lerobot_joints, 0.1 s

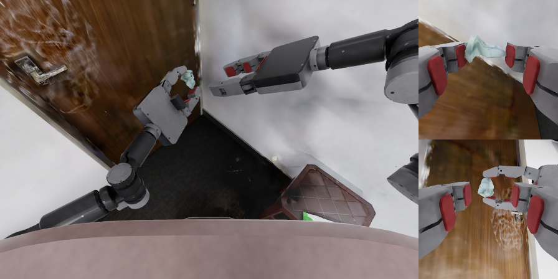R joints -50 81 -138 110 38 -72 6, 534 -35 532, 40 70 -60, -85 52 5, 75. L joints -87 -97 148 -83 81 41 -27, 614 75 450, 93 -30 -21, -34 -49 -80, 65. Torso joints 103. Base. Camera 80 1 976, 48 0 -87, 0 -100 0
{"right_j1.pos": -50.4, "right_j2.pos": 81.1, "right_j3.pos": -138.1, "right_j4.pos": 109.8, "right_j5.pos": 38.2, "right_j6.pos": -71.7, "right_j7.pos": 6.1, "right_grip.pos": 70, "left_j1.pos": -86.7, "left_j2.pos": -97.1, "left_j3.pos": 148.0, "left_j4.pos": -82.9, "left_j5.pos": 80.7, "left_j6.pos": 40.8, "left_j7.pos": -26.8, "left_grip.pos": 61, "t1.pos": 103.3, "forward.pos": 0.0, "left.pos": 0.0, "turn_left.pos": 0.0}

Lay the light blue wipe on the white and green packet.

{"right_j1.pos": -50.4, "right_j2.pos": 81.1, "right_j3.pos": -138.1, "right_j4.pos": 109.8, "right_j5.pos": 38.2, "right_j6.pos": -71.7, "right_j7.pos": 6.1, "right_grip.pos": 70, "left_j1.pos": -86.7, "left_j2.pos": -97.3, "left_j3.pos": 147.7, "left_j4.pos": -83.8, "left_j5.pos": 79.8, "left_j6.pos": 42.7, "left_j7.pos": -27.2, "left_grip.pos": 61, "t1.pos": 103.3, "forward.pos": 0.0, "left.pos": 0.0, "turn_left.pos": 0.0}
